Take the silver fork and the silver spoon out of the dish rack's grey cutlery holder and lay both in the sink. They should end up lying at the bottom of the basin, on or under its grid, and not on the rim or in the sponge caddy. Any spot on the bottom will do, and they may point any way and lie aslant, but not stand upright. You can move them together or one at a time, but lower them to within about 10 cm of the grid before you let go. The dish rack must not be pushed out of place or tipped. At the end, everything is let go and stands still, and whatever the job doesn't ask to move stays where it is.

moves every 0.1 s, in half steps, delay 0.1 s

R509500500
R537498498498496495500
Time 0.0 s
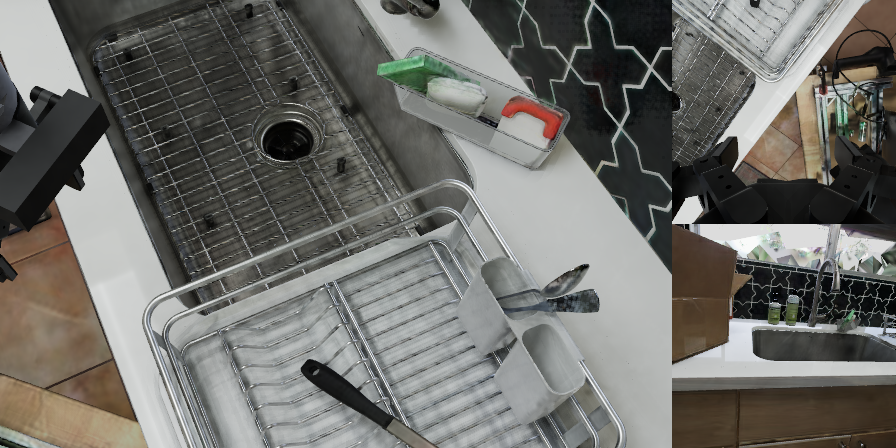C560 R440645330499600502455501411085

R578498496499490488500
R621498494498484481500
R655502493498480477500
R680506496496476471500
R697514498493474468500
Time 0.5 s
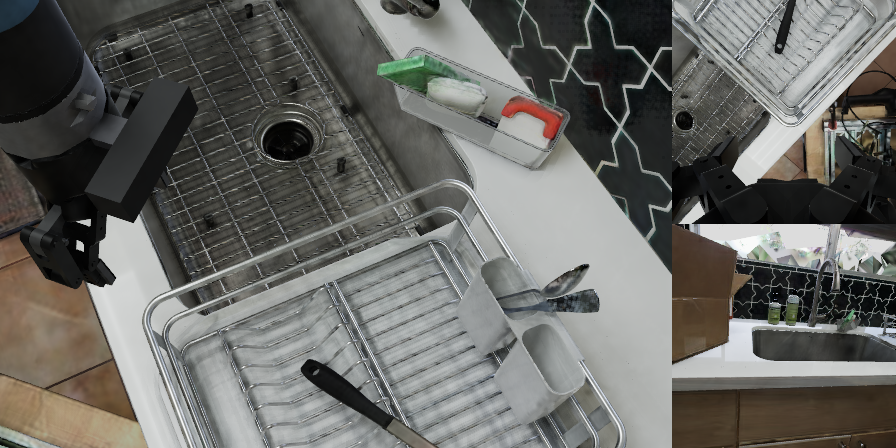C560 R463644329512599501464505407085

R705520504492472467500
R708528507492472467500
R701534511492472467500
R688542516491474469500
R669546518490476471500
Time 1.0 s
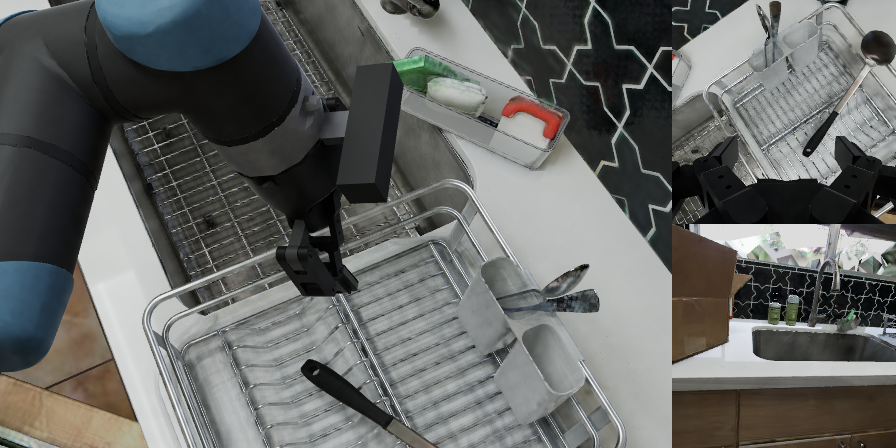C560 R509649329538593500486506401085

R644548519491480473500
R616544517493482479500
R583536516494486484500
R552524512495490491500
R522514506
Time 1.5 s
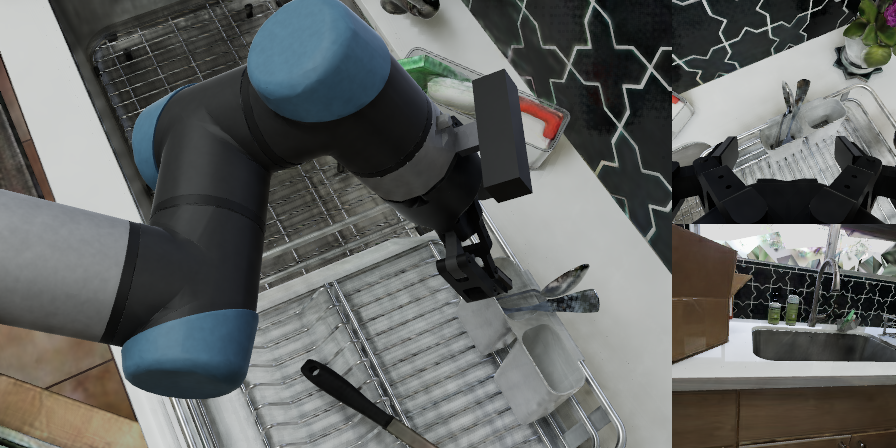C560 R537657333554584501501501400085

R505506503
R499504502
R499504502
R499504502
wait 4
R508508497498500499500
R531526495491496491500
R558548490481494484500
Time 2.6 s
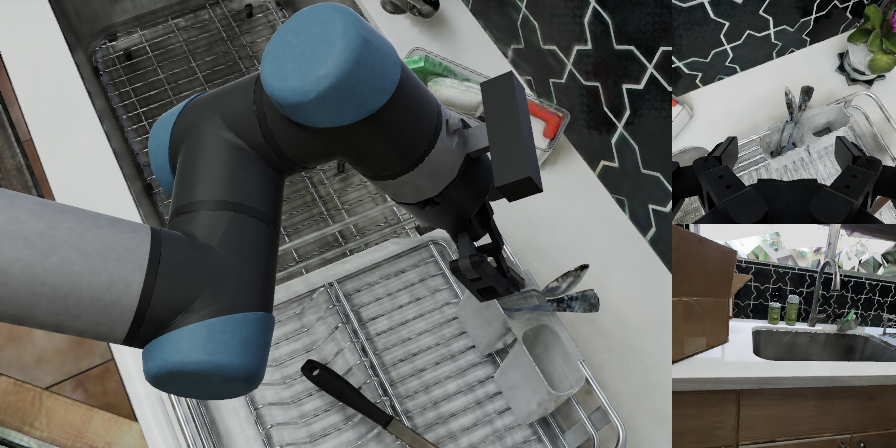C560 R539659333555583500502499400085

R575566488473490478500
R573570487473492478500
R559562489477492480500
R538542494483496485500
R517520497491498491500
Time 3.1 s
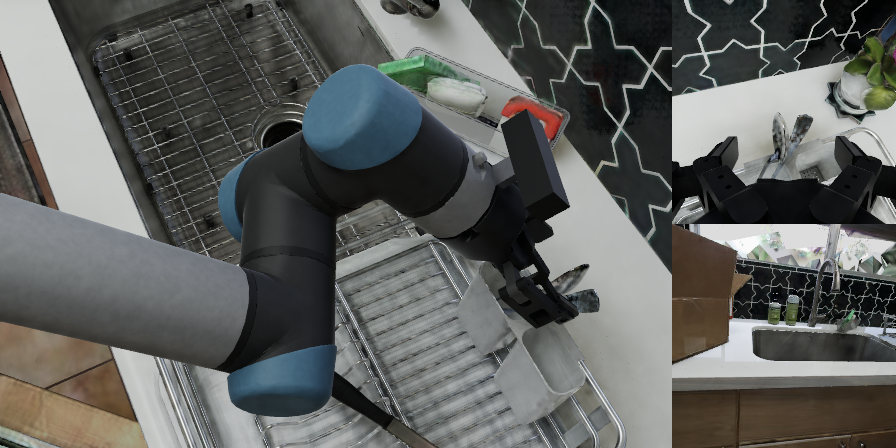C560 R553672331567573490507481402085

R506504501
hold
hold
hold
hold
R501498498500500500460
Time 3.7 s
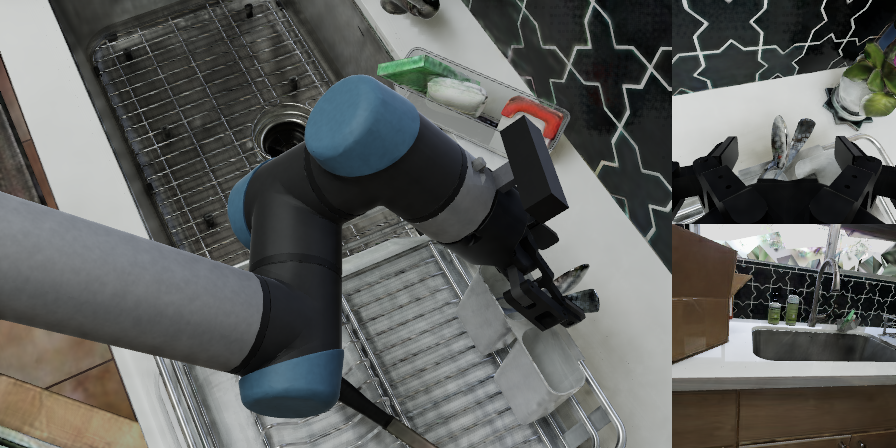C560 R555674331569571489507478403085

R501498498500500500460
R501498498500500500460
R500498500500500500460
R500498500500500500460
R500498500500500500460
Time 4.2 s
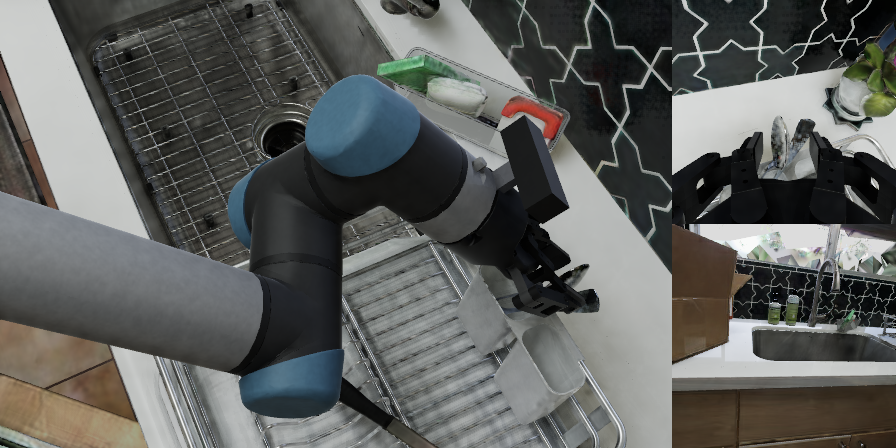C560 R555674331569571489507478403035

R501498498500500500472
R500498500500500500488
R500498500500500500494
R500498500500500500494
R503488499500500500494
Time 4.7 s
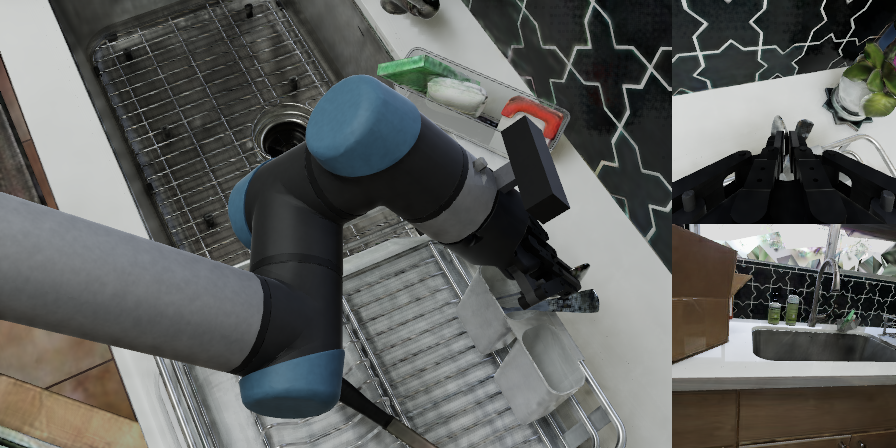C560 R555674330569571489507478403006

R505476498
R506466496
R506466496
R508466497
R508466497
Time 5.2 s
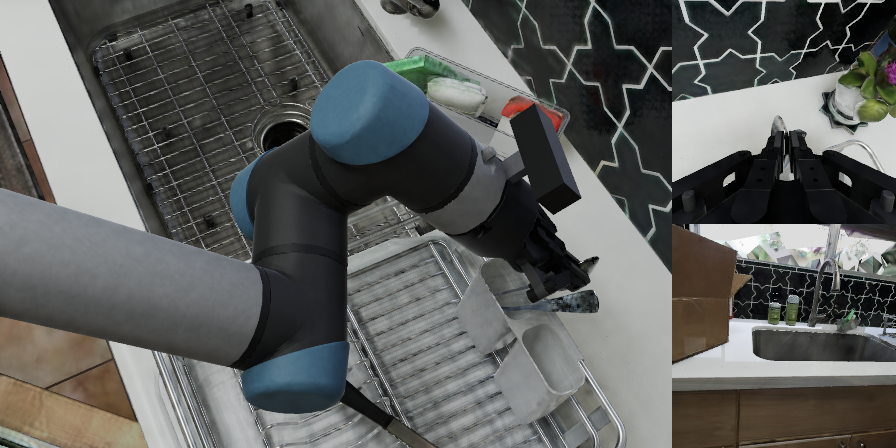C560 R556669330569571489507478403006

R508464497
R506464496
R508464497
R508464497
R508464497
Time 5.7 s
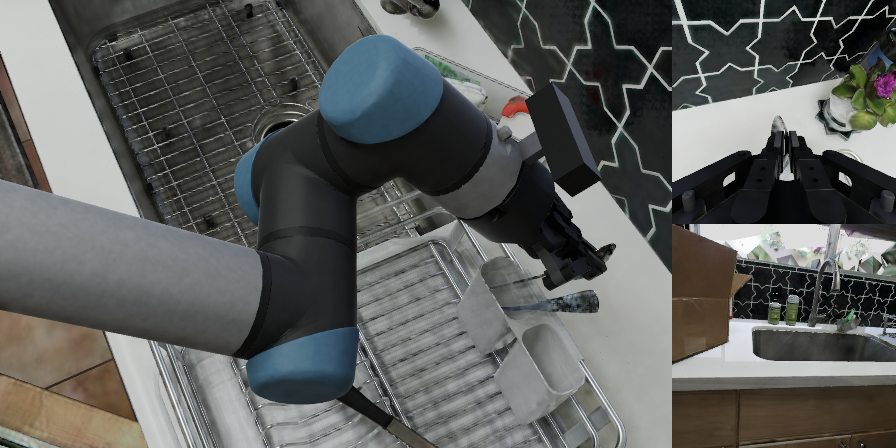C560 R558662330569571489507478403006

R507464495
R507466495
R506464496
R508464497
R508464497
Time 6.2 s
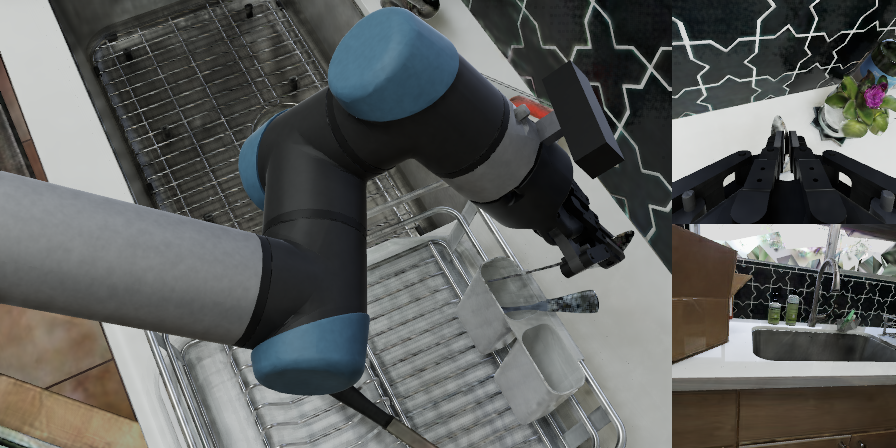C560 R559655329569571489507478403006

R508466497
R506464496
R506464496
R507464495
R505476498
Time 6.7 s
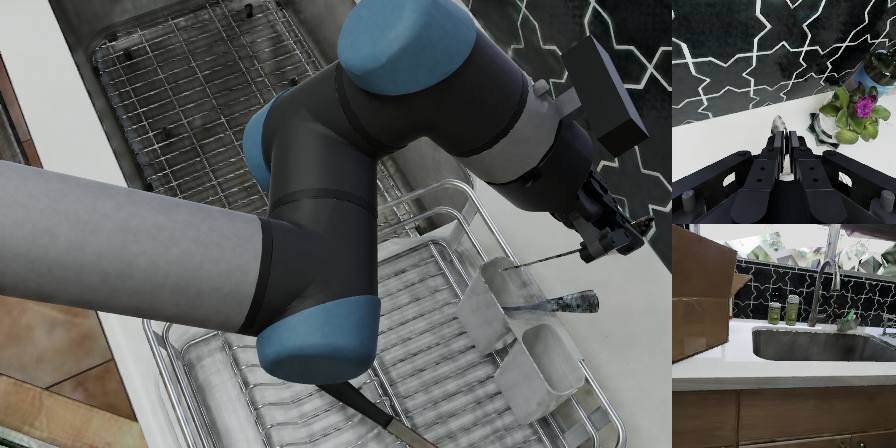C560 R561647329569571489507478403006

R504486497
hold
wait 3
R489502513503500504494
R461508543509502509494
R419518589517504519494
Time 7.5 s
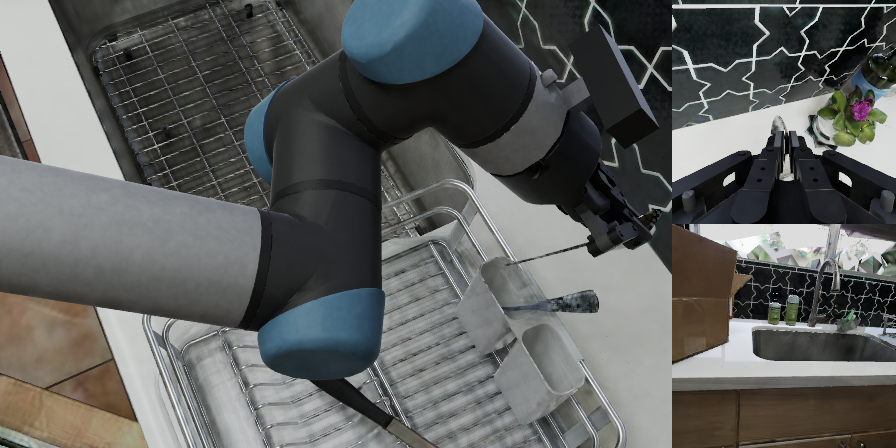C560 R561645330568572489507479402006

R373526629523508531494
R329534650525510539494
R293538655523514544494
R266542647519516547494
R257538629514518549494
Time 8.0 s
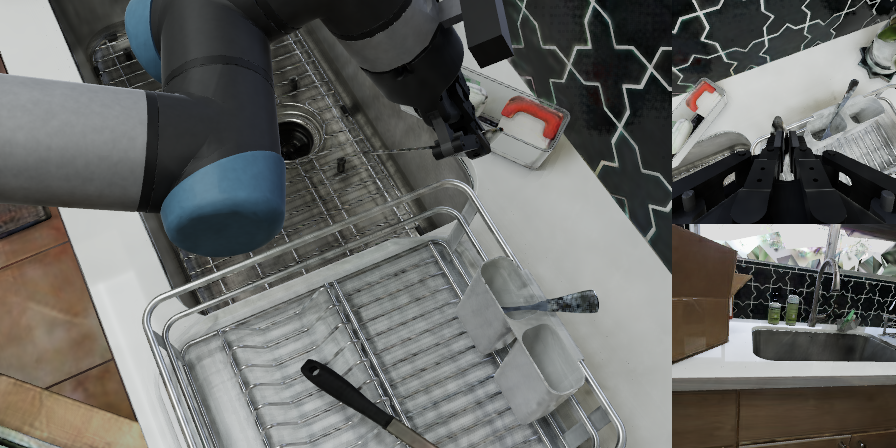C560 R527652358546589498502497400006

R262536600509518546494
R287530572503518539494
R328526548500514531494
R387516527499510520494
R447510512500504509494
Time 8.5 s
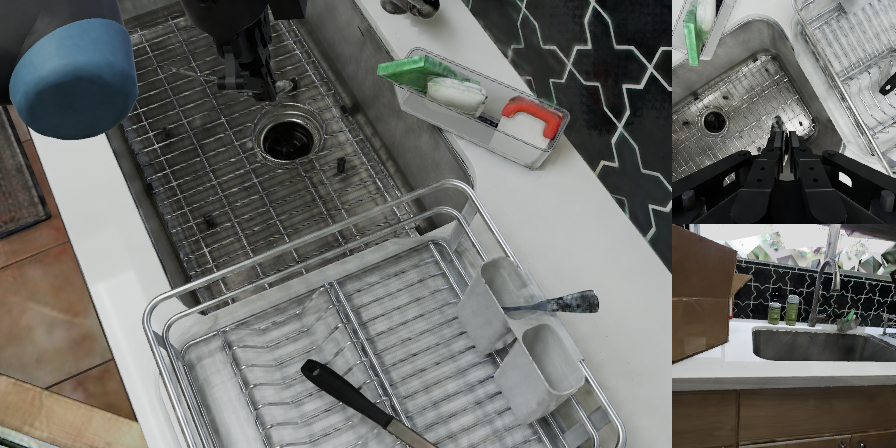C560 R481658377517599499489501401005

R485504504
R497504501
R497504501
R497504501
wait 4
R504512506
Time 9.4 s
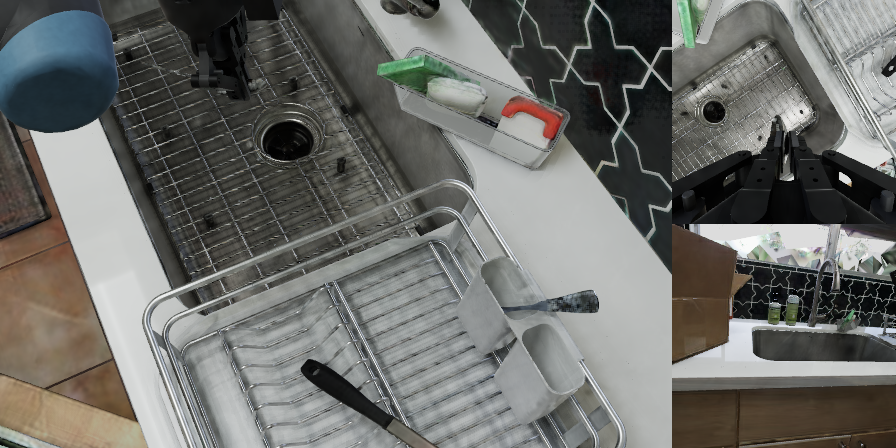C560 R476659378515599499488500401005

R512548526500500504494
R523602553503500508494
R526658579504502515494
R518704596505502518494
R500738605504504520494
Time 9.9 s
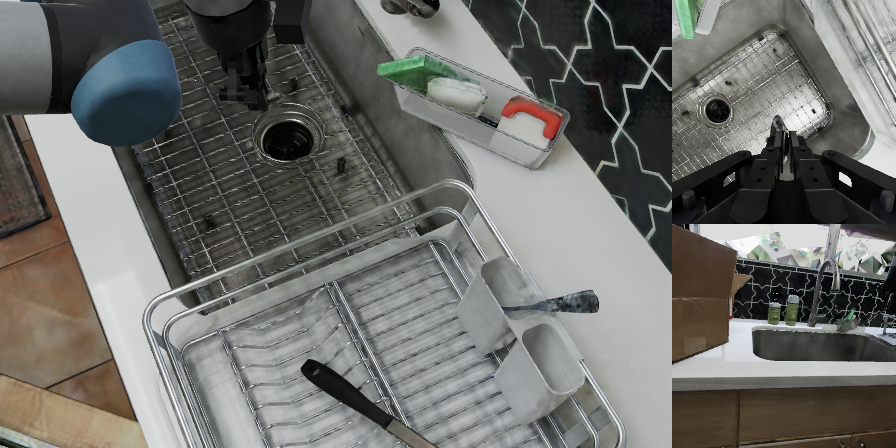C560 R480678388509600500487502401005

R476764604505504522494
R451772596503504521494
R428768580502504523494
R414748563499504520494
R410716543499504520494
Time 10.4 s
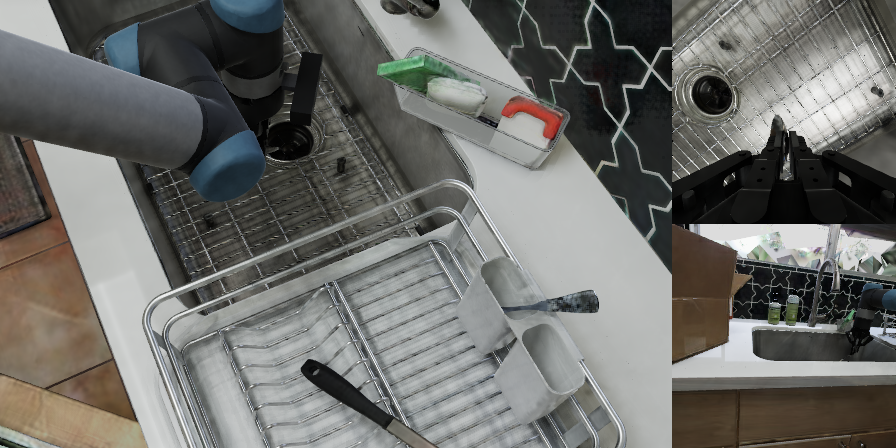C560 R472735409493600503484502401005

R421666526499504515494
R445604513499502511494
R473548505
R491516500
R498506499
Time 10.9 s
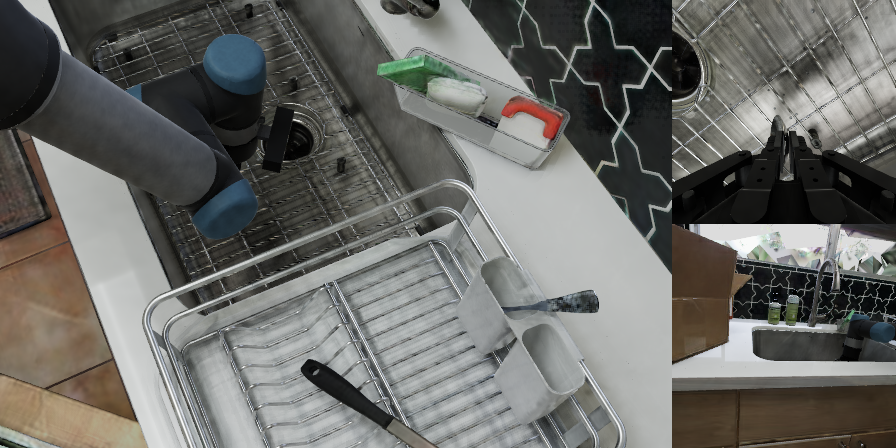C560 R459763414485599503482500402005

R498504499
R498504499
R500504500
hold
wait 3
R498500499500500500540
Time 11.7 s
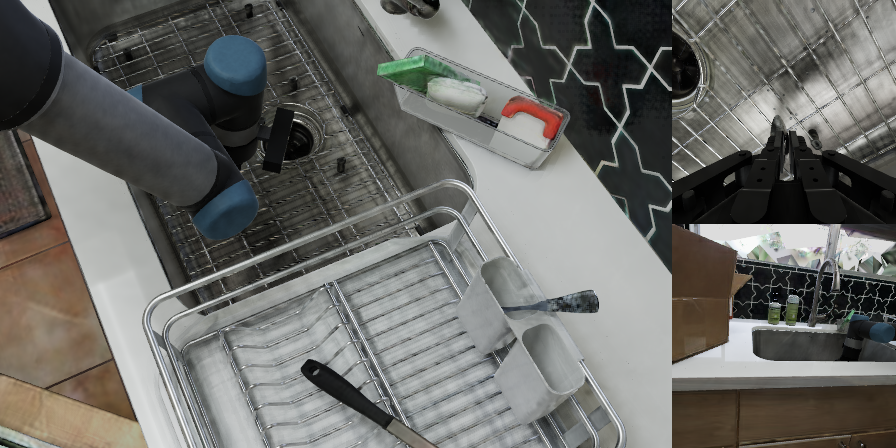C560 R459763414485599503482500402005

R500500500500500500540
R500496500500500500540
R502494501501500498540
R500484500501500498529
R500474500501500498516
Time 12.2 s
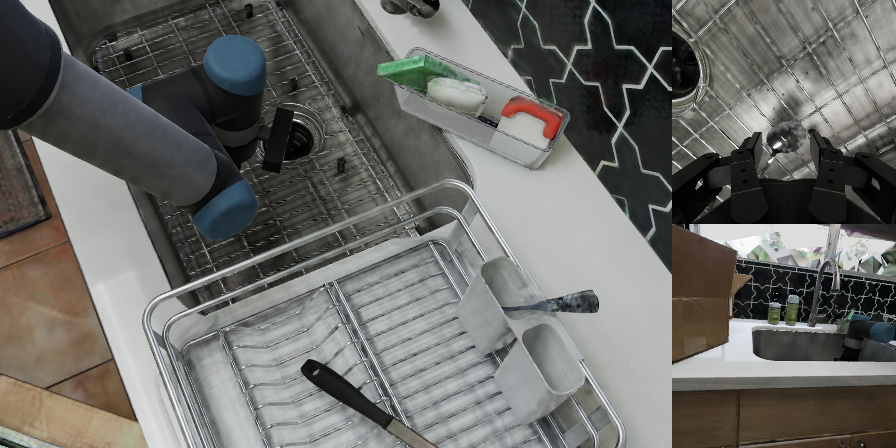C560 R459763414485599503482500402050

R502476501
R500486500
R500494500
R500496500
R502496501
R502496501
R502496501
hold
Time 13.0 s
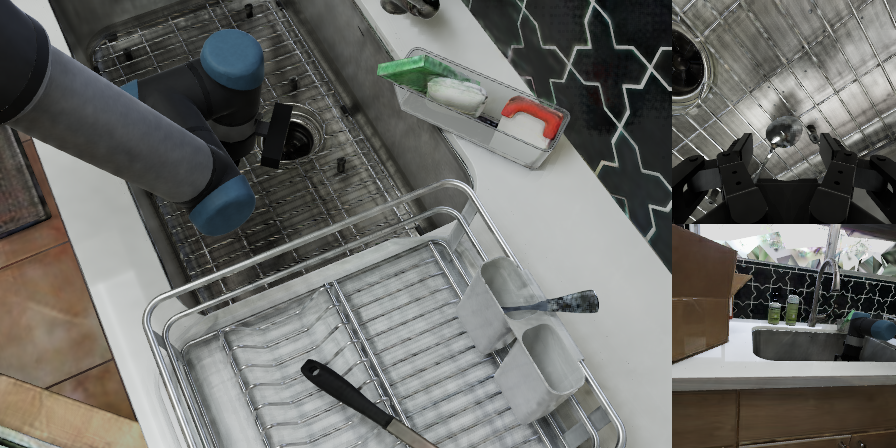C560 R459760414485599503482500402060

R510484498
R531442491500500496500
R562380477501498489500
R586318460500496482500
R592274438499494479500
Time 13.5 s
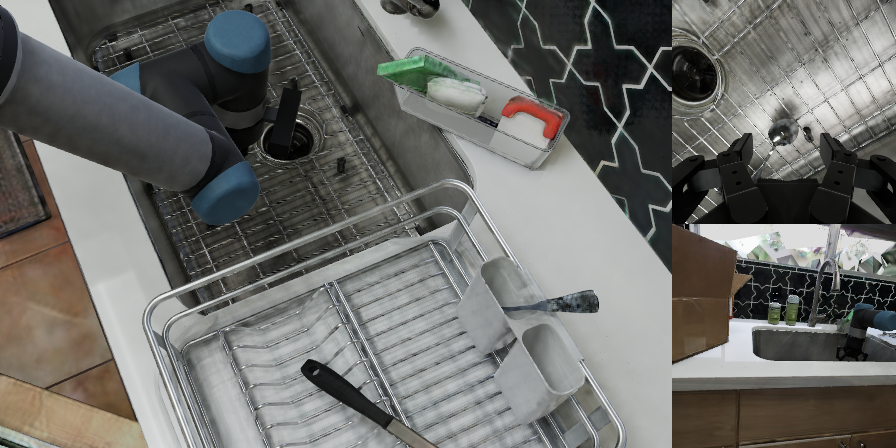C560 R465747411489599503483501401060

R584246419498496477500
R566232401498496477500
R544236390496496476500
R518258389494496479500
R499294397494498481500
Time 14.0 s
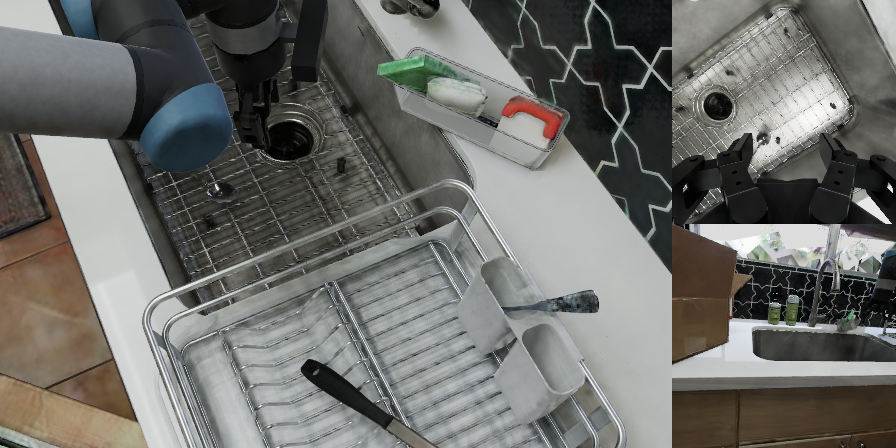C560 R480691392506600501487502401060

R487342416496498485500
R489400446496498489500
R495456473
R500490491
hold
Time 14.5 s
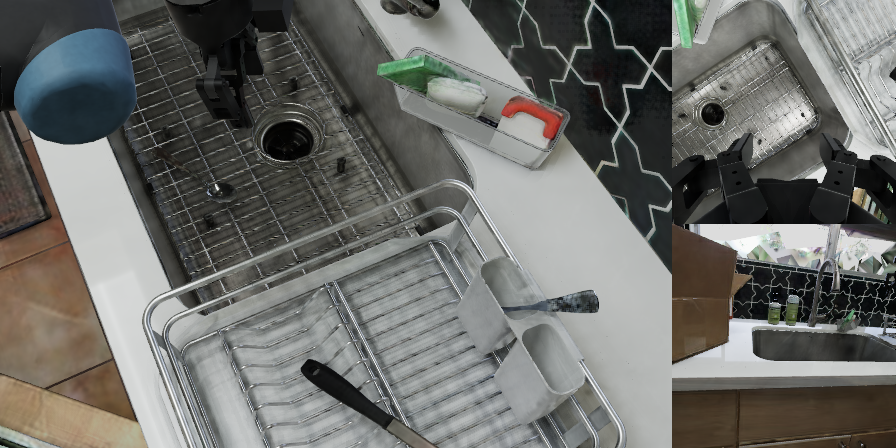C560 R478664379515599498489500401060

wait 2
R513502495501502498500
R543504485502502492500
R588508469502504483500
R631510450500504473500
R661510429499506466500
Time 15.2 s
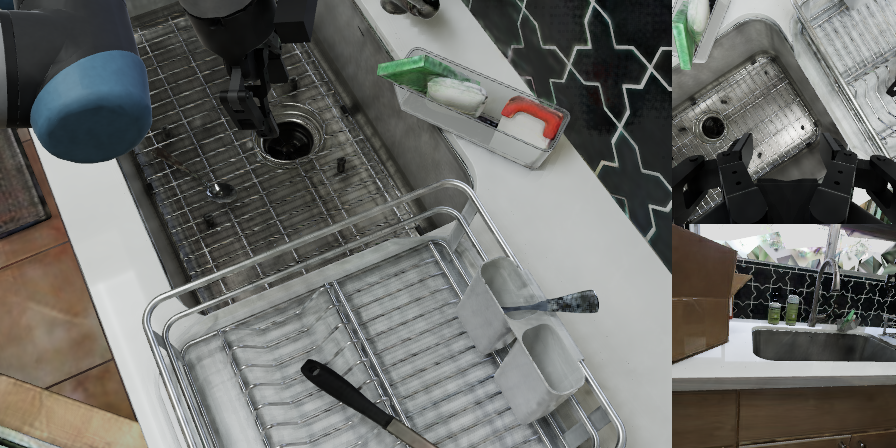C560 R488664375522598499487502401060

R677510406497506461500
R680508385496508458500
R671506372491510458500
R654502366491512460500
R632502366489512463500
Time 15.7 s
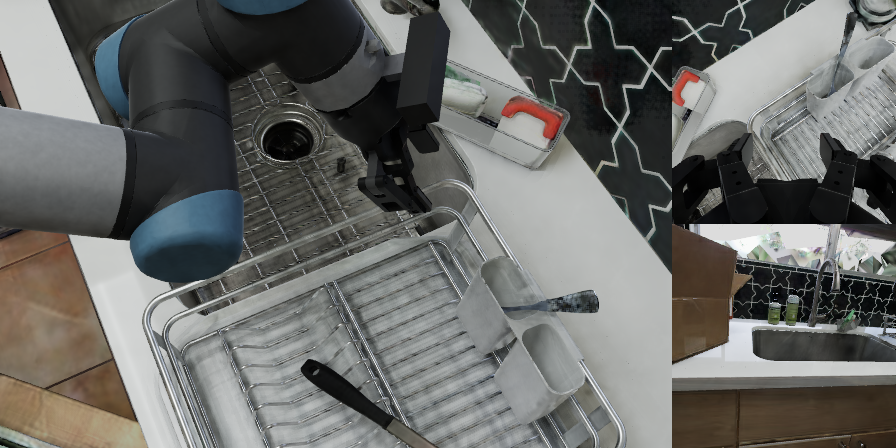C560 R526666352550586493482503402060

R606502378489510468500
R577502402490508475500
R546502438494504486500
R521502470496502494500
R506502492
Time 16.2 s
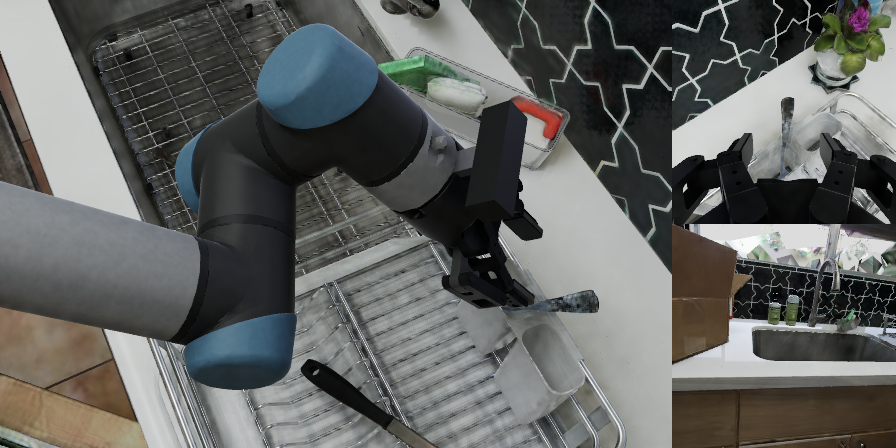C560 R544665330566574484476500403060

hold
hold
hold
hold
hold
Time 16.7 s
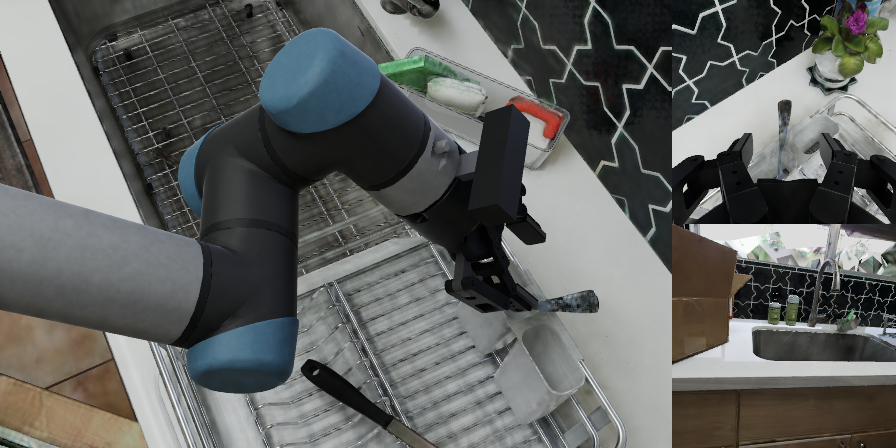C560 R545665329566573484476500403060

hold
R503502499502502501500
R510510498502508505500
R521520494501514512500
R530530493499522520500
R534536490498526523500
R535540492496532527500
R531540491493534528500
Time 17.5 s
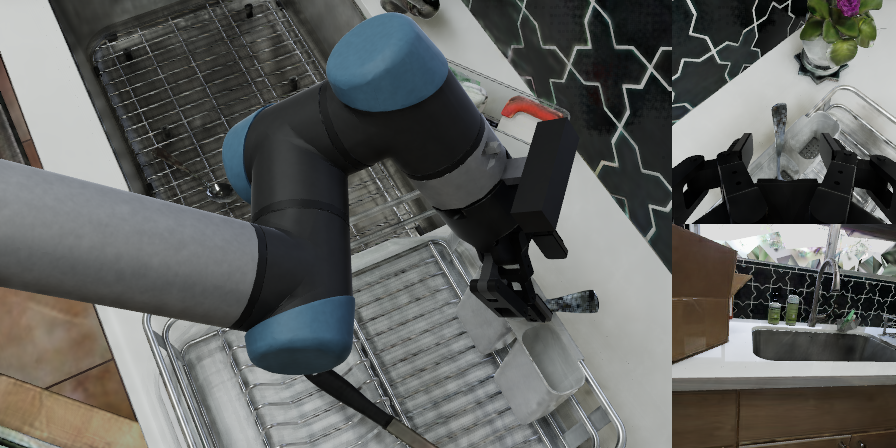C560 R550671328554580475463496407060

R529534492489536528500
R524528492485536526500
R520524496481534524500
R514518498480532523500
R510512498479528521500
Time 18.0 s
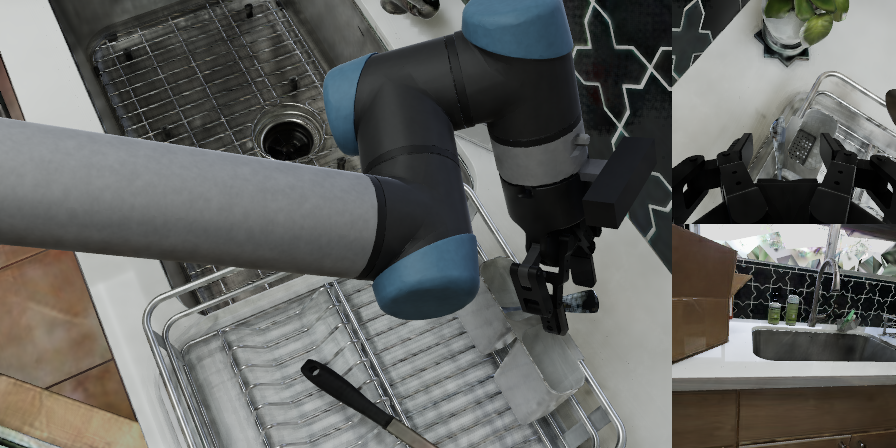C560 R556677326527585455442477422060

R505504498479524516500
R503502499481518511500
R502500501485512508500
R501500503490506506500
R499500502496502503500
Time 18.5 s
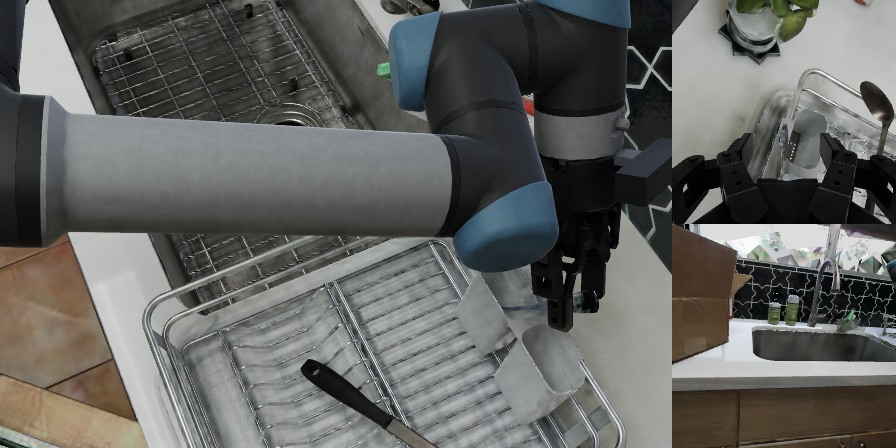C560 R558678325510580440434461436060

hold
hold
hold
hold
R500498500500500500460
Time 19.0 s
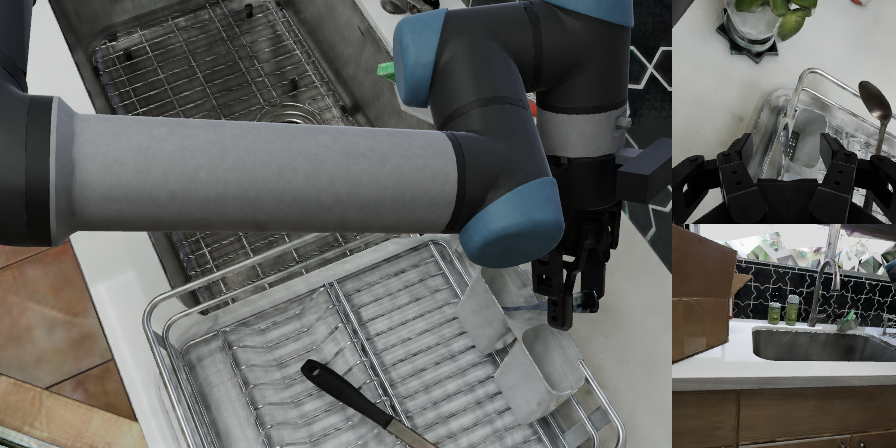C560 R558679325509579440434460437060

R500496500500500500460
R500496500500500500460
R500498500500500500460
R500498500500500500473
R500498500500500500481
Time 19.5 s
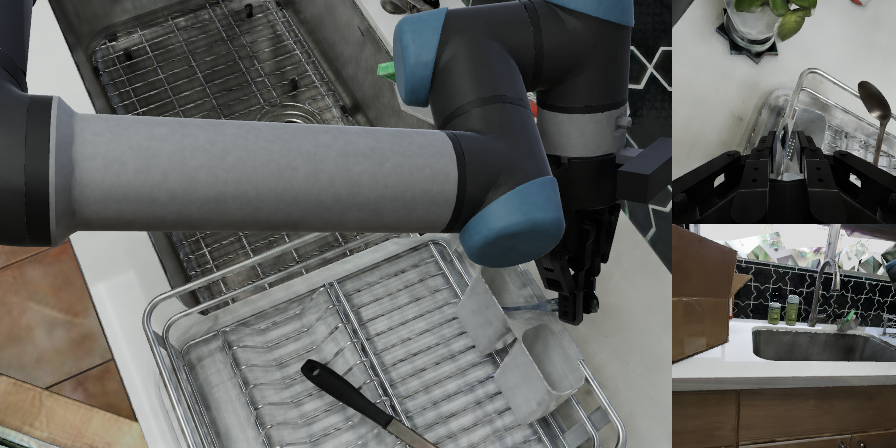C560 R558678325509579440434460437013

R500498500500500500492
hold
R503488499
R505476498
R508468497
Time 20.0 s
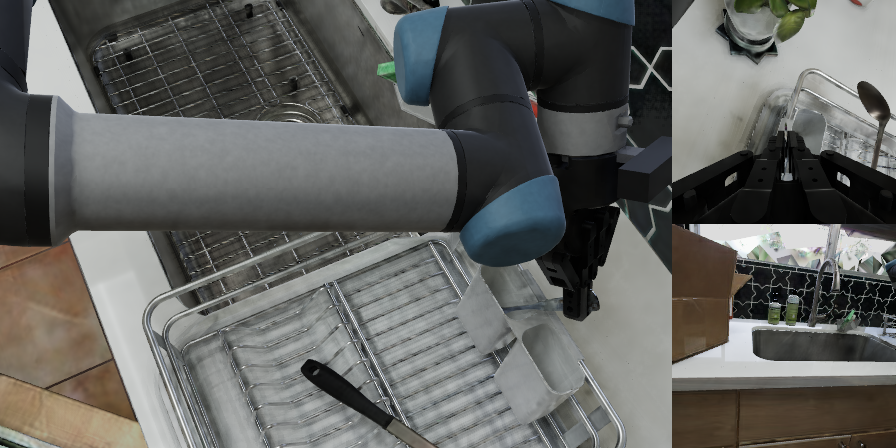C560 R558677325509579440434459437003

R508466497
R507468495
R507468495
R508468493
R510466494
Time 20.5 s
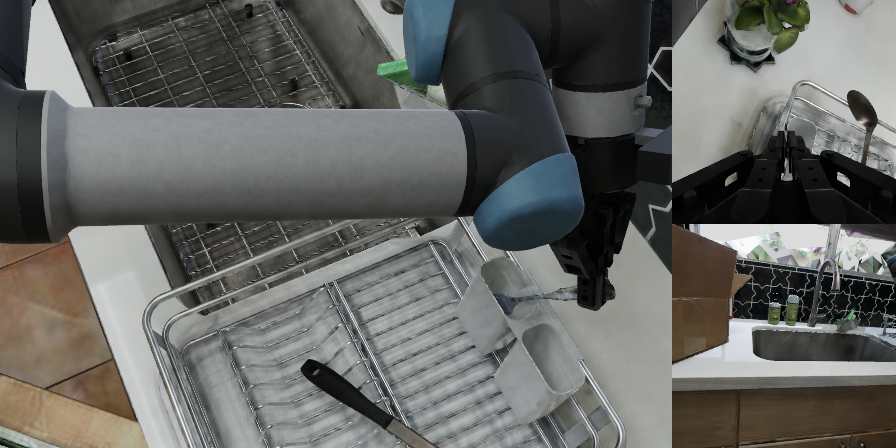C560 R559670325509579440434460437003

R508468493
R508470493
R508472493
R508472493
R507474495
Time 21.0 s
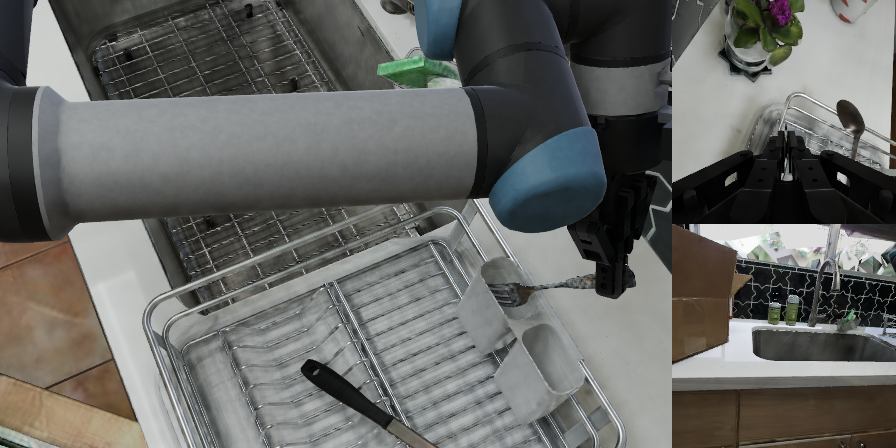C560 R561662324510579440434460437003

R507476495
R510476494
R508478493
R508478493
R508480493
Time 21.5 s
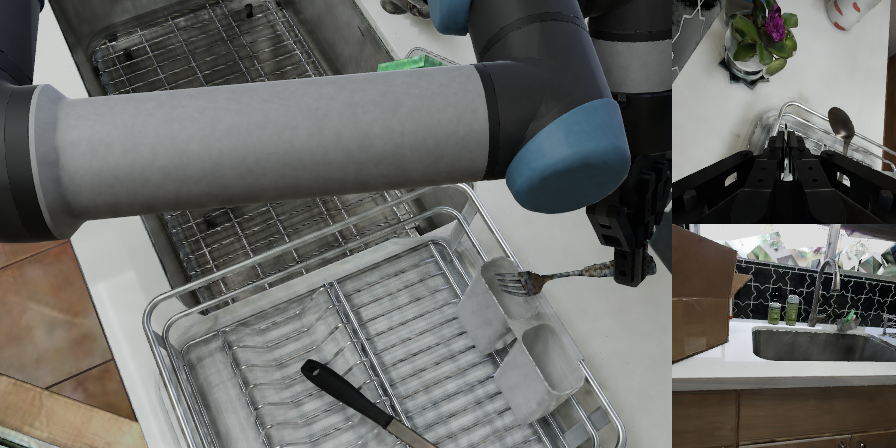C560 R563654324510579440434460437003

R510478494
R510480494
R507490495
R504502495
R502510496
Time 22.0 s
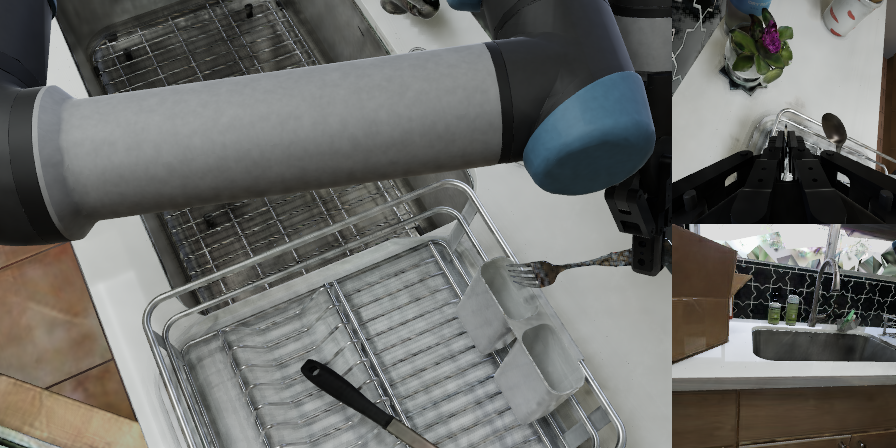C560 R564648323510579440434460437003

R502510496
R502510496
R502510496
R501508498
R501504498
hold
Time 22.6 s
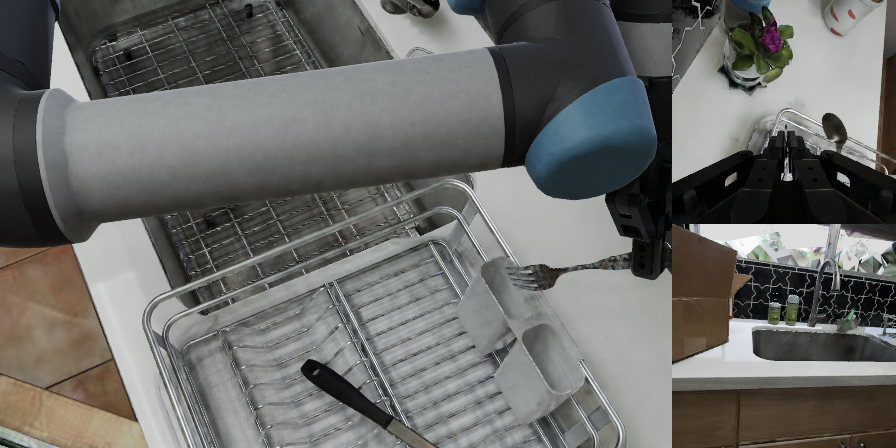C560 R564649323509579440434460437003

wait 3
R494500508
R481498526504498500497
R456494554512496499497
R431486582519494498497
R405482605523492498497
R380482619526488497497
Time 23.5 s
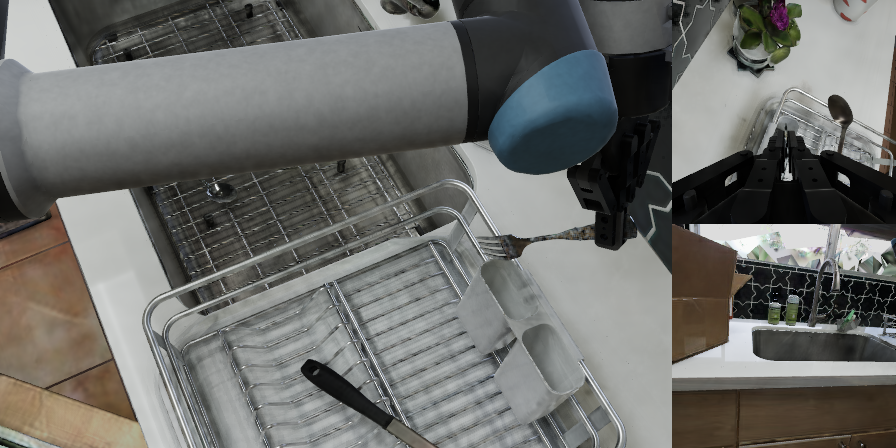C560 R556650332510584446436464432003

R356486628530486499497
R338490628532486498497
R322496625533486501497
R310504617533486501497
R307510604532486502497
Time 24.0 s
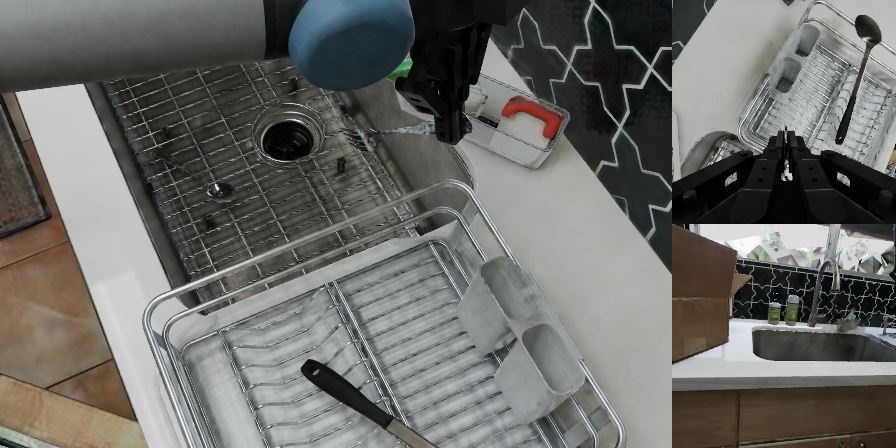C560 R522650360514594468443482420003

R314516590530488501497
R331520573525490503497
R354518558521490502497
R389514542517492502497
R428508525511494501497
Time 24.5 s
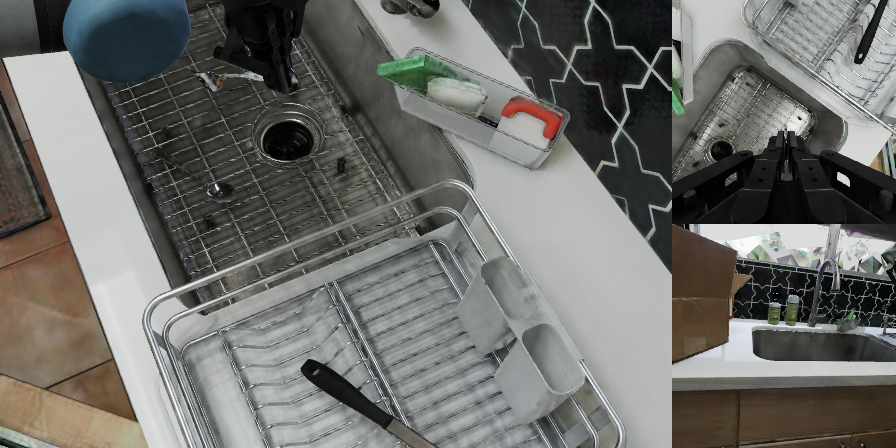C560 R484655377513599489451497413003

R468502511
R489496504
R496496503
R496496503
R497496501
R497496501
R499496502
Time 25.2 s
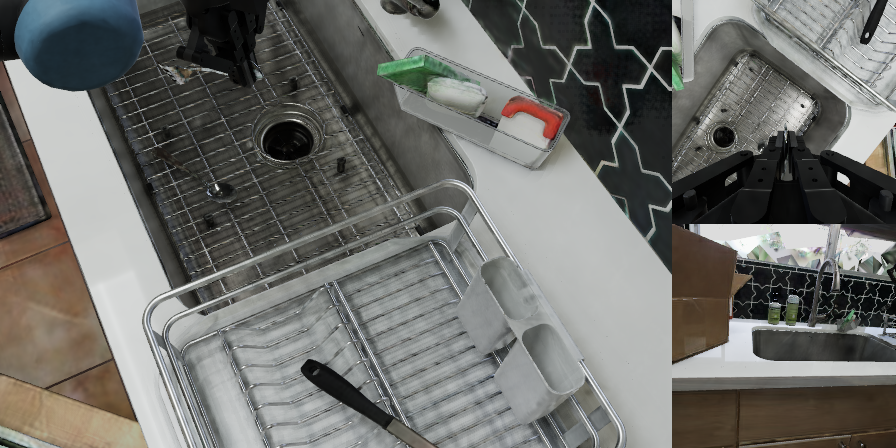C560 R478656379513599493452500412003

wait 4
R505512509
R516548528504502502497
R529602559507504508497
R537662585511504514497
R533710605514506518497
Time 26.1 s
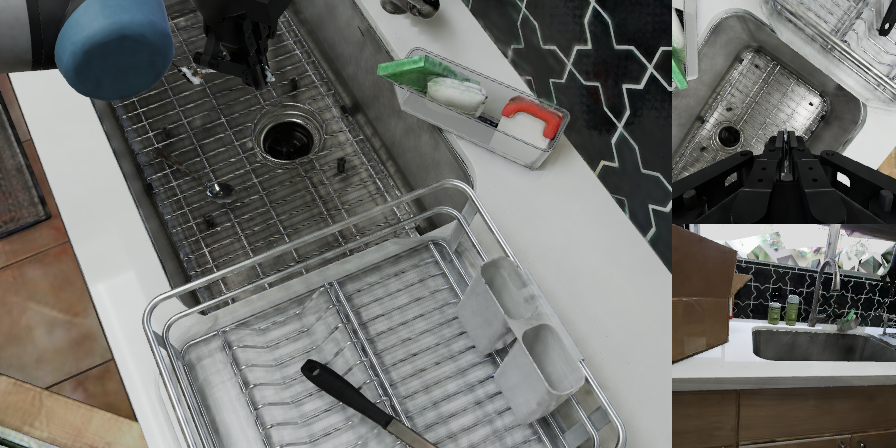C560 R481666386510599496451501413003

R518746613513506520497
R495770615514508522497
R468782607511508523497
R446776592512508521497
R428756574510508520497
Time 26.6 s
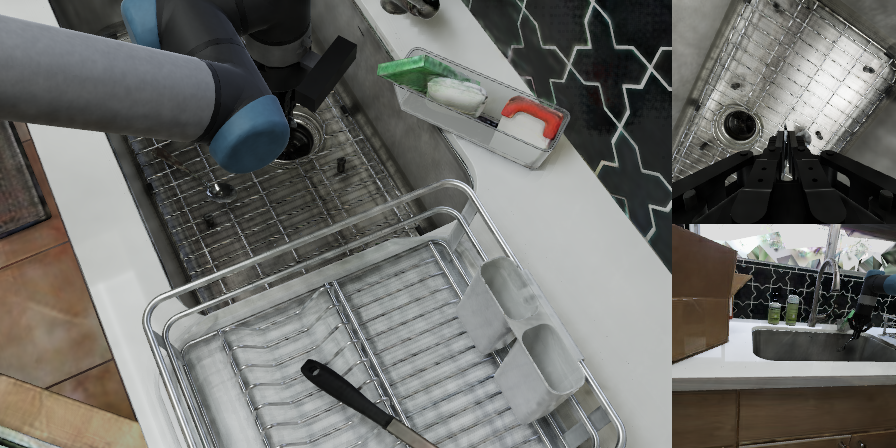C560 R482721410495600506446503416003

R425720555508506520497
R429670537506506516497
R451608518502504510497
R474550507
R491518500
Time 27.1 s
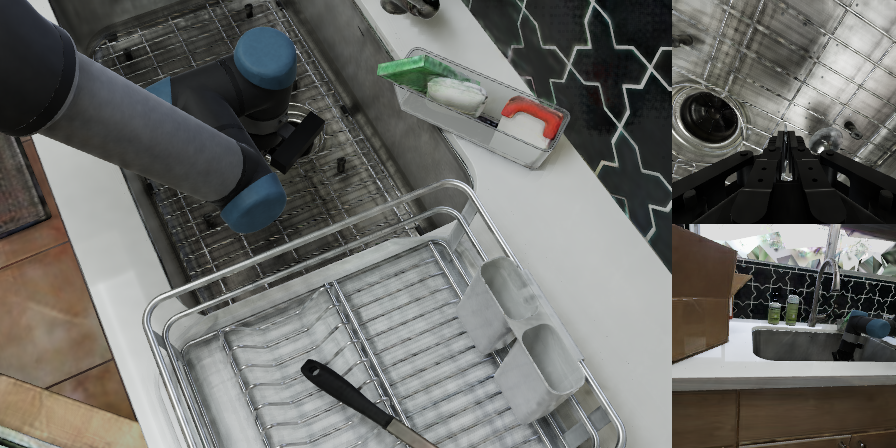C560 R468760421485598512442501418003

R496506498
R498506499
R498506499
R498506499
R496504498
hold
R498500499499500502540
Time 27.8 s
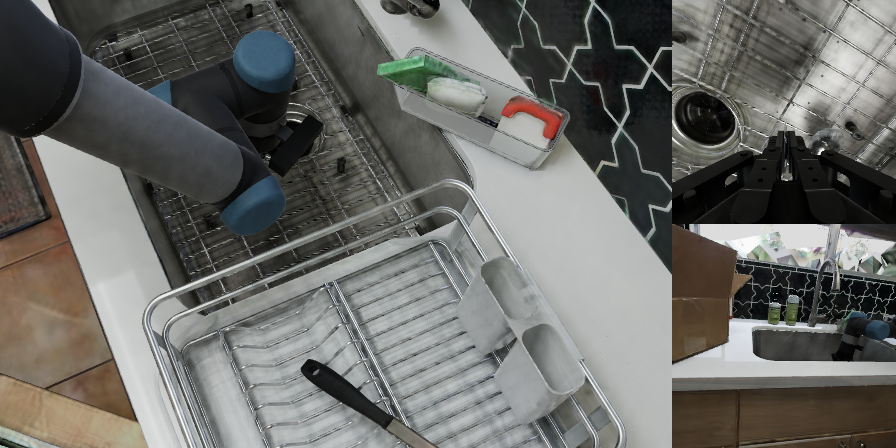C560 R468761421484598511442500418003

R500500500499500502540
R500498500500500500540
R500496500500500500540
R500484500500500500530
R502472501500500500518
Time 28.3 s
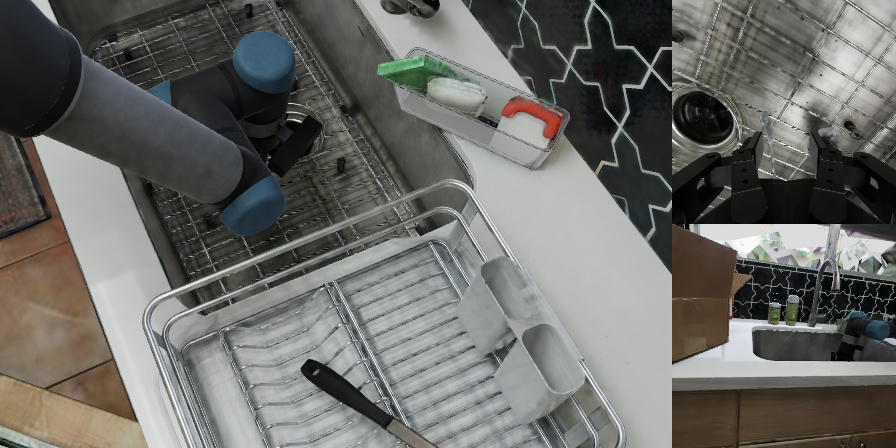C560 R467761420484598511442500418048

R504474502501500498505
R502486501
R502494501
R502494501
R502494501
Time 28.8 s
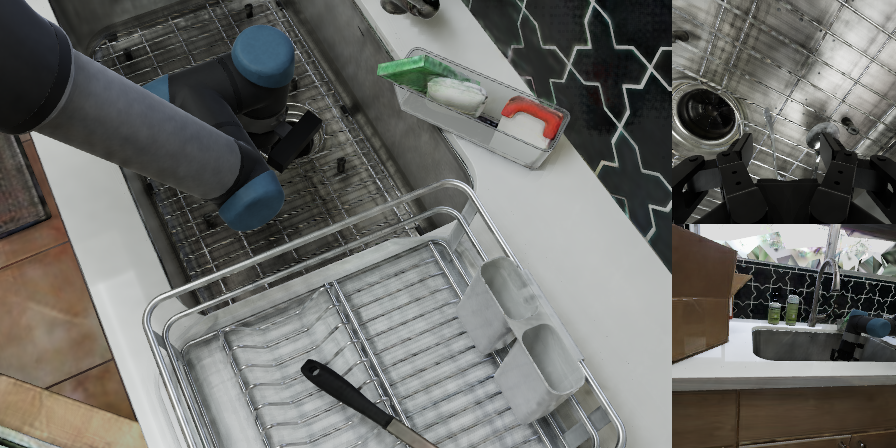C560 R467759420484598511442500418060

R502494501
R502496501
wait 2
R501480498500496500500
R502430492500490500500
R497362483499480497500
